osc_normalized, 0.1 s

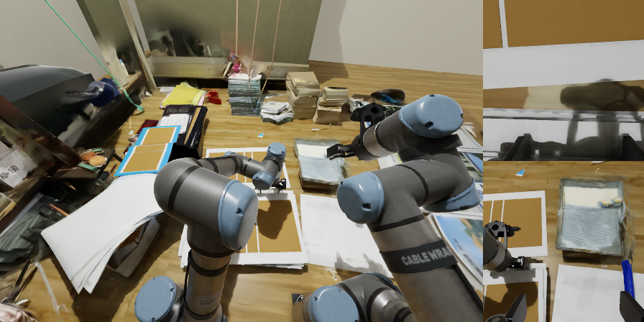R 374 -307 436, 51 1 -86, 2 -100 0, 88. L 497 -110 41, 3 0 -100, 3 -100 0, 87. Camera -83 -7 894, 68 4 -73, 6 -100 -1

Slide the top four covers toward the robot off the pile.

[0.000, 0.000, 0.000, 0.000, 0.000, 0.000, -1.00, -0.023, -0.008, 0.000, 0.000, -0.001, -0.011, -1.00]
